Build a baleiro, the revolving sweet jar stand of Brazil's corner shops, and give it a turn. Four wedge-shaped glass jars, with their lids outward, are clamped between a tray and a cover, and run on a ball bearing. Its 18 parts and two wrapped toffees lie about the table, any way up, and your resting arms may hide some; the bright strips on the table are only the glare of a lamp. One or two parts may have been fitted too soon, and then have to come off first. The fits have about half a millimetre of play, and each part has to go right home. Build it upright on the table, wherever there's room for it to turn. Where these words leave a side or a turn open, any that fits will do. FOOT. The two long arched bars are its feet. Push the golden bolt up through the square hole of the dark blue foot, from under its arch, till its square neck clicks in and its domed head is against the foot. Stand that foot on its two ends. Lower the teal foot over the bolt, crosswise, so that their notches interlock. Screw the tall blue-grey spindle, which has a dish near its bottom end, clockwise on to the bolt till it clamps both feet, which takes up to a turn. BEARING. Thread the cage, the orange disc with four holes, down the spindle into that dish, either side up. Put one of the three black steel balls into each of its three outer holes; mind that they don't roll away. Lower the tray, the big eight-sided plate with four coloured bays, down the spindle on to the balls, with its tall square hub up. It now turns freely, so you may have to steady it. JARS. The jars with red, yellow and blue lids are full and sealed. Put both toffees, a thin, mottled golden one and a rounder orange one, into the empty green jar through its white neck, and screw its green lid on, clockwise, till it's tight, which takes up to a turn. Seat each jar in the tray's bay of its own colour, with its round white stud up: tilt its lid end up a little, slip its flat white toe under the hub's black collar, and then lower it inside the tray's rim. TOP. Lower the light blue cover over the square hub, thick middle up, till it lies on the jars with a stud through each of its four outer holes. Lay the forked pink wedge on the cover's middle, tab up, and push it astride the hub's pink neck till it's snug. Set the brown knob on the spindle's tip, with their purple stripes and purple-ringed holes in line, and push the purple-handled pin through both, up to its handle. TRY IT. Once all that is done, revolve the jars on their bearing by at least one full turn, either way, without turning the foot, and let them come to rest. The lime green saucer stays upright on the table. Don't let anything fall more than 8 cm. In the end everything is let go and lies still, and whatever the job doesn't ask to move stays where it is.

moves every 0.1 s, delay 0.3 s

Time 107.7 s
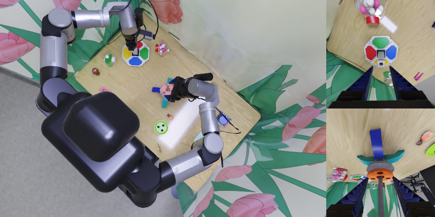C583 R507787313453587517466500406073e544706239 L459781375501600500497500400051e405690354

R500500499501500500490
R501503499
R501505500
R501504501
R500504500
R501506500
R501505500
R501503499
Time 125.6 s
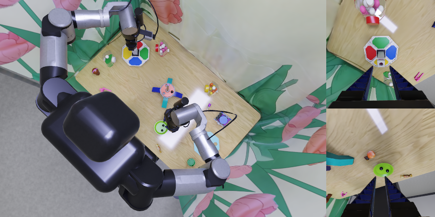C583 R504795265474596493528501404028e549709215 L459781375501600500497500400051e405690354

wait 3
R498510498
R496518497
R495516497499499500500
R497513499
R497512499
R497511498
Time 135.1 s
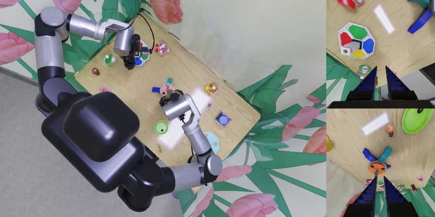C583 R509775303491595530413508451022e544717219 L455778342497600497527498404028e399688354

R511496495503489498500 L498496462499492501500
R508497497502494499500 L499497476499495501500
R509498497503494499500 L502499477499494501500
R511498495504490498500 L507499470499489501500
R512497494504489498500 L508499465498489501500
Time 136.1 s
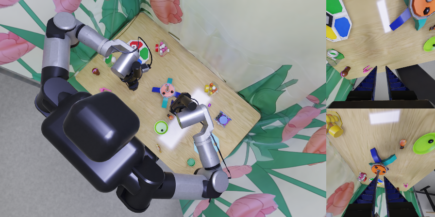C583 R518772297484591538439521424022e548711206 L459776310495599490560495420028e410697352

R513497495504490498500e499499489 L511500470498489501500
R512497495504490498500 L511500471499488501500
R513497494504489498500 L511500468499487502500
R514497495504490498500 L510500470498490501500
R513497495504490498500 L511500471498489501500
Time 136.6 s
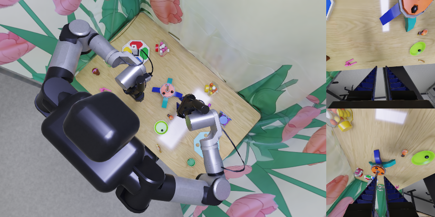C583 R523771295479589540456528415022e549708201 L465776296495599486576495435028e420704348

R513497494504489498500 L512500469499487502500
R513497495503490498500 L511500470499489502500
R513497495504490498500 L514503473499488501500
R514496493504488498500 L518506473499486502500
R513497494503490498500 L516506477498489502500
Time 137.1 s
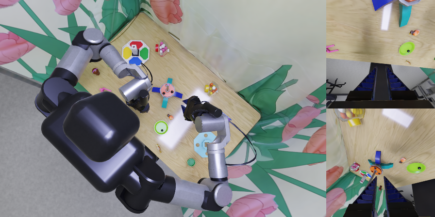C583 R528770291474587541476536410022e549706197 L470776279496598482588495453028e430710342

R513497495503490498500 L520510483498489501500
R512496495504489498500 L526514486499487502500e515507486
R513496495504490498500 L526515487499487502500e515507485
R513496495504490498500 L528516490499488502500
R513497494504489498500 L528517490498487502500
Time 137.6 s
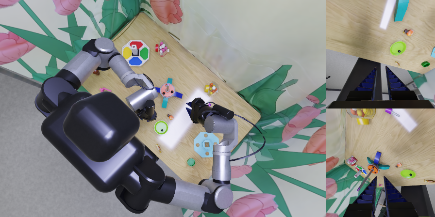C583 R534768288468585541498543410022e550704196 L481780268497598478597497474028e439715335

R513496495504490498500 L529518490498487502500
R513496495504490498500 L526521489499488502500
R513496495504488498500 L524524489499489502500
R512496495503489498500 L520524490499490502500
R507497499502495499500 L511515496500494501500
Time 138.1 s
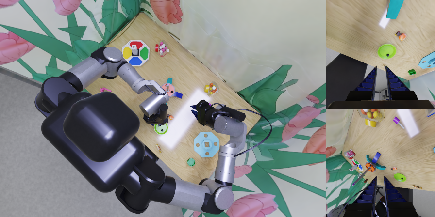C583 R539767285463584540519549415022e550704197 L496789262500597475600499496028e445719326

R509496497503492499500e499504505 L502506499
R513495494505485498500
R511496497504491499500 Le503494503
R509496497503493499500 Le504493504
R509496495504489498500 L501500503
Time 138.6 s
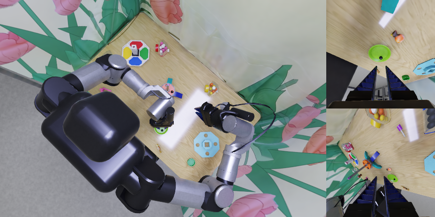C583 R545766282458583537539553425022e551704200 L501795259501597474600500504028e448722321

R510496496504490499500
R506497499502495500500
R505497499502496500500
R504497498502495499500
R505498498502495499500 Le504492504
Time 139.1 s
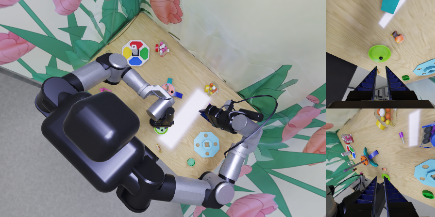C583 R549765279455582535550556434022e551703203 L501795260501597475600500504028e449720322

R505498499502494499500 Le504492504
R505498498502495499500
R505498498502495499500
R503498498501497500500
hold
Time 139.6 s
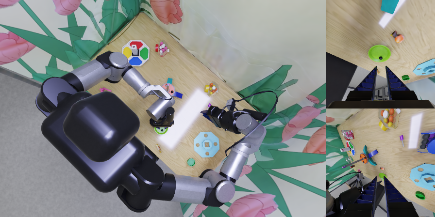C583 R551764278453582534558557442022e552703204 L501795260501597475600500504028e450719322

hold
hold
hold
hold
hold
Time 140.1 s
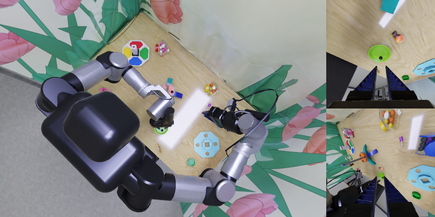C583 R552764278453582533559557443022e552702205 L501795260501597475600500504028e450719322

L499510497
L499518495
L498517495
L499513497
L500512497
L499511496
L499507497
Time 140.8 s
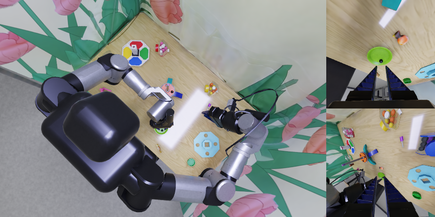C583 R552764278452581533559558444022e552702205 L501801258501597475600500505028e450721320

L499506498
L500506498
L500507497e503497499
L500507497e504497499
L500506499
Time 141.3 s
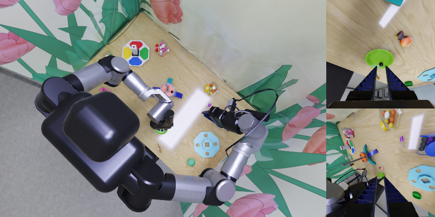C583 R552764278452581533559558444022e552702205 L501805257501597474600501505028e450722319

L500504498
L500501498
hold
hold
hold
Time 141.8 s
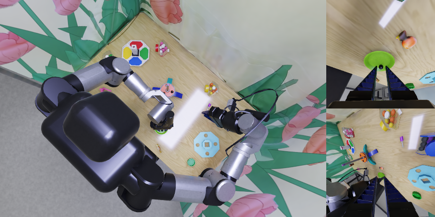C583 R552764278452581533559558444022e552702205 L501807257501597475600501505028e451722318

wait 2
L499500499500501500494
L500500500500501500494
L500500500500500500488
L500500500500500500488
L500500500500500500490
L500500500500500500492
L500500500500500500495
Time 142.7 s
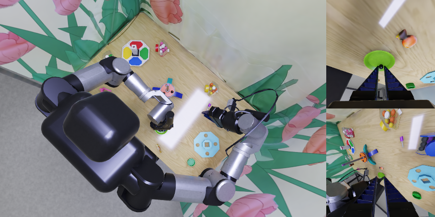C583 R552764278452581533559558444022e552702205 L501807257501597475600500504014e451722318

L500500500500500500495
L499485501500500500504
L499470501
L497461511
L491461521
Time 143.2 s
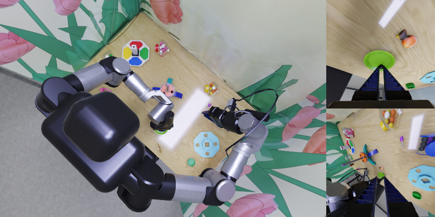C583 R552764278452581533559558444022e552702205 L500804257500597475600501505013e450719321

L485465533
L482467538
L480468542
L480468541
L484474536e471490522
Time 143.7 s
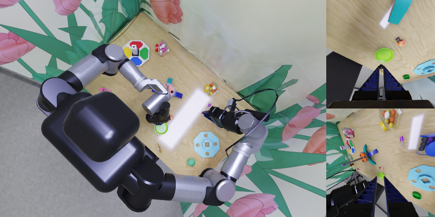C583 R552764278452581533559558444022e552702205 L494788270500597475600501505013e444713332

L489480532e475494516
L490483529
L495489519
L499494521
L500496529
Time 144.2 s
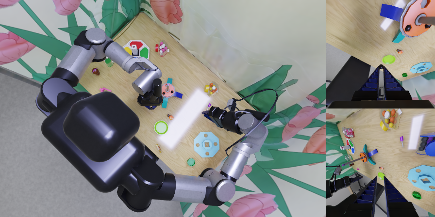C583 R552764278452581533559558444022e552702205 L486776288500597475600501504013e431706344

L502496538
L501497523
L503499524
L504500530
L505500539
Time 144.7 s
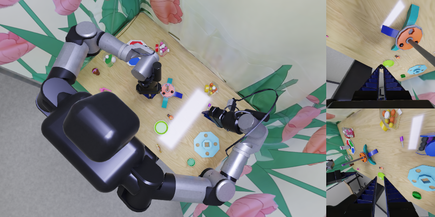C583 R552764278452581533559558444022e552702205 L485773302501597475600500503013e425702348

L504499524
L514501520
L524504520e518506493
L527505524e521506491
L531506513
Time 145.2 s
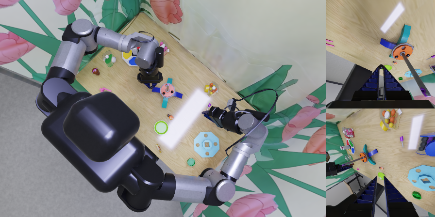C583 R552764278452581533559558444022e552702205 L489774315500597474600501503013e426701347

L534506505
L532506499
L523506502
L513511502
L507515502
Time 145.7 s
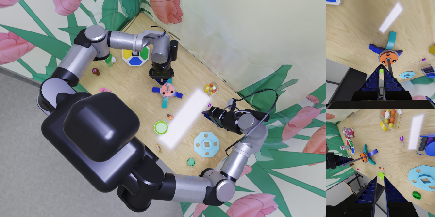C583 R552764278452581533559558444022e552702205 L503777319500597474600501504013e436703343

L503515500
L502512501
L502508501
L501507501
L501507500
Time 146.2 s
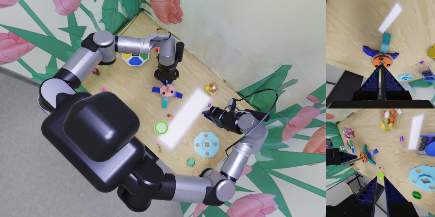C583 R552764278452581533559558444022e552702205 L507783319501597474600500504013e442705339

L500507500
L500507500
L500507501
L500506501
L500504501
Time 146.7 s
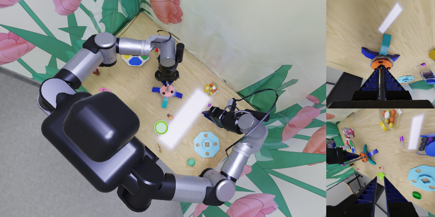C583 R552764278452581533559558444022e552702205 L507786319501597474600500504013e443706338

L500502501
hold
hold
hold
hold
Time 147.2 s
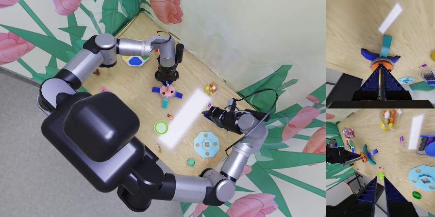C583 R552764278452581533559558444022e552702205 L507788319501597474600500504013e443707337

hold
hold
L500500500500500500539
L500500500500500500539
L500500500500500500528
L500500500500500500509
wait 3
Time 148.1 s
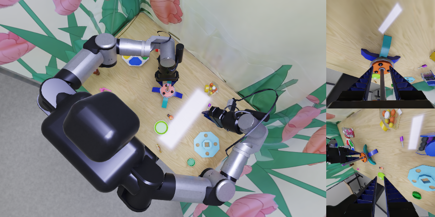C583 R552764278452581533559558444022e552702205 L507788319501597474600500504051e443706338

hold
L500483504
L500466509
L494467518501500499500
L485479523503501499500
L484489519
L483494518502501500500
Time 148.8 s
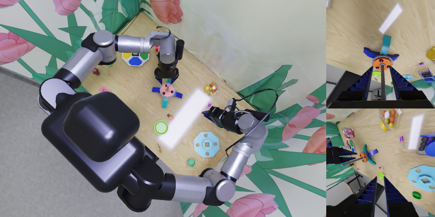C583 R552764278452581533559558444022e552702205 L506779323501597475600500504051e440703340

L478498522503501500500
L476500526504501500500
L477500525503502500500
L477500525503501500500
L477500525504500500500
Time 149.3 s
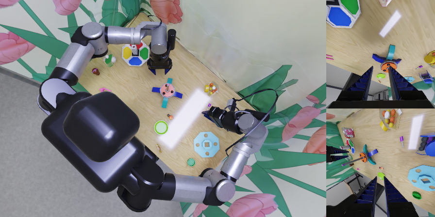C583 R552764278452581533559558444022e552702205 L496777336500598481600500503051e431700346

L477500525504501500500
L477500525504502500500e478501505
L477500525503501499500e478502504
L477500524503501499500
L476500526504501500500
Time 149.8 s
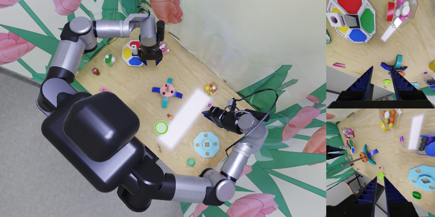C583 R552764278452581533559558444022e552702205 L484777349499599488600501501051e420698350

L478500525504501500500
L478500525503500500500
L478500524503500500500
L480500522503500500500
L486500516
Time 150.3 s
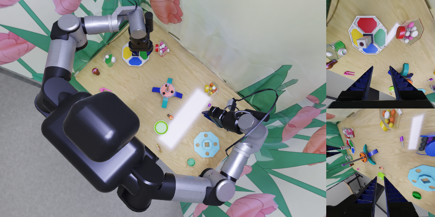C583 R552764278452581533559558444022e552702205 L472778362499600494600500499051e411697352

L490502512502501499500
L491504511
L491505509502500500500
L494504508
L495503506
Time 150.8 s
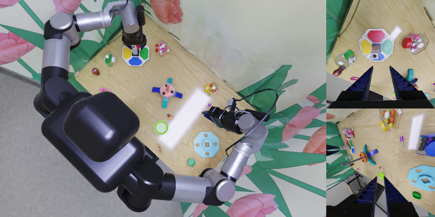C583 R552764278452581533559558444022e552702205 L464779370500600498600500497051e405696353

L495502505
L495502505
L495502505501500500500
L496502505
L496502504e498505499
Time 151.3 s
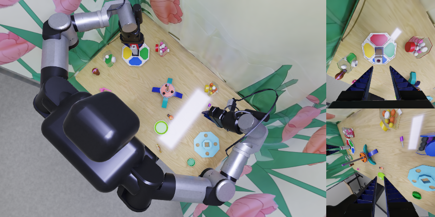C583 R552764278452581533559558444022e552702205 L462781373500600499600500497051e403696352

L498501502e498505499
hold
hold
hold
hold
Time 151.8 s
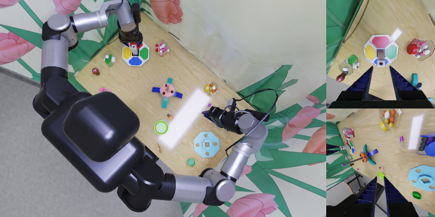C583 R552764278452581533559558444022e552702205 L460782375500600500600500497051e402698352

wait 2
L500510500
L499518501
L498517500
L499514500
L500513500
L499512500
L499507500
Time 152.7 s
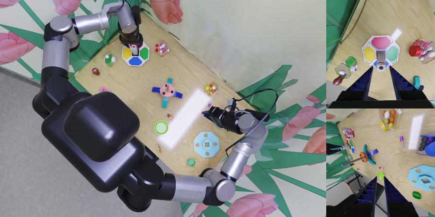C583 R552764278452581533559558444022e552702205 L460788375500600500600500498051e403700351

L499506500
L500507500
L499507500
L500507500
L499507500
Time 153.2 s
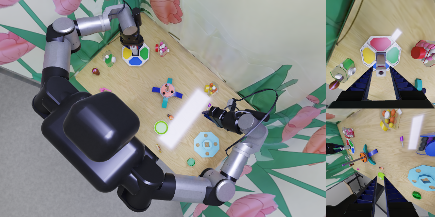C583 R552764278452581533559558444022e552702205 L460792375500600500600500498051e404702351

L500505499
L499502500
hold
hold
hold
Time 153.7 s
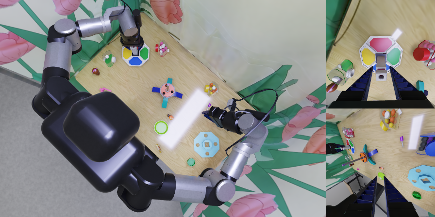C583 R552764278452581533559558444022e552702205 L460794375500600500600500498051e405703350

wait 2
L500500500501500500460
L500500500501500500460
L501500499500500500461
L500500500500500500474
L500500500500500500474
L500500500500500500474
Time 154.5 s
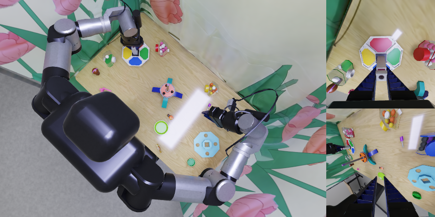C583 R552764278452581533559558444022e552702205 L460794375500600501600500498026e404703351

L501485500
L501469499
L507455497500497499490
L511451492500495499490
L515448486501494499490
L517445482501492499490
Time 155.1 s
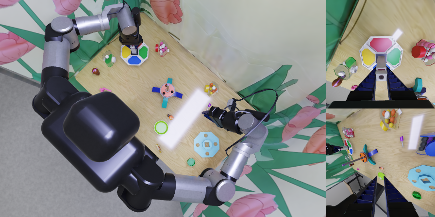C583 R552764278452581533559558444022e552702205 L460782374499600500600501501026e403697352

L519444481501491499490
L518444482501491499490
L518445481501491499490
L518444482501491499490
L520446479501490499490
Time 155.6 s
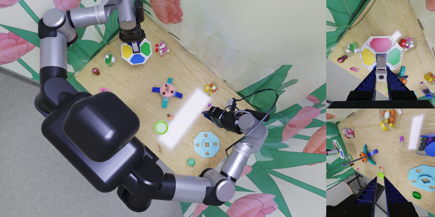C583 R552764278452581533559558444022e552702205 L467755364499600500598501519026e405687354

L522449476501488499490
L523466474500487499490e518476498
L524482473500487499490e517479497
L517492479501489500490
L519495476501489499490
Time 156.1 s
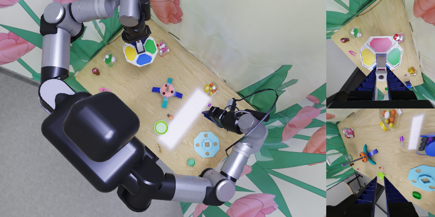C583 R552764278452581533559558444022e552702205 L477734354500600499592501539026e413679354

L521498474501487500490
L519499476500490500490e516487495
L518499478500489499490e515483495
L519498477501486500490
L518499476501489500490
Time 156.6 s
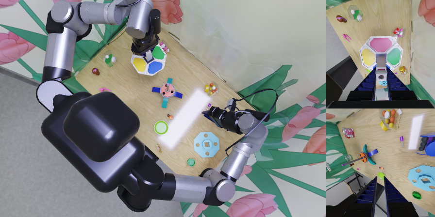C583 R552764278452581533559558444022e552702205 L486733341499600499581501558026e422674352

L518500477501489500490
L521502475500486500490e521490491
L519502477500489499490e518488491
L517502480501489499490
L518503478501488500490
